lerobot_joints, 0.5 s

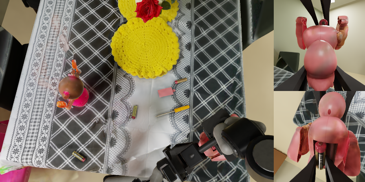R joints -106 47 -102 -117 9 34 -77, 364 -160 244, -13 -31 -94, 90 36 -25, 14. L joints 5 29 -55 -98 10 -49 -12, 351 -121 167, 39 -80 46, -90 -44 0, 36. Torso joints 616. Base. Camera 359 96 804, 28 -8 -96, -11 -99 5
{"right_j1.pos": -106.2, "right_j2.pos": 46.8, "right_j3.pos": -102.1, "right_j4.pos": -117.4, "right_j5.pos": 9.1, "right_j6.pos": 33.7, "right_j7.pos": -77.2, "right_grip.pos": 15, "left_j1.pos": 5.2, "left_j2.pos": 29.3, "left_j3.pos": -55.4, "left_j4.pos": -97.8, "left_j5.pos": 9.8, "left_j6.pos": -48.9, "left_j7.pos": -12.2, "left_grip.pos": 40, "t1.pos": 616.4, "forward.pos": 0.0, "left.pos": 0.0, "turn_left.pos": 0.0}

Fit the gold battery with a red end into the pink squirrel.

{"right_j1.pos": -106.3, "right_j2.pos": 46.7, "right_j3.pos": -102.0, "right_j4.pos": -117.6, "right_j5.pos": 9.3, "right_j6.pos": 33.7, "right_j7.pos": -77.5, "right_grip.pos": 32, "left_j1.pos": 5.0, "left_j2.pos": 29.4, "left_j3.pos": -55.3, "left_j4.pos": -98.1, "left_j5.pos": 9.9, "left_j6.pos": -48.8, "left_j7.pos": -12.2, "left_grip.pos": 0, "t1.pos": 616.4, "forward.pos": 0.0, "left.pos": 0.0, "turn_left.pos": 0.0}
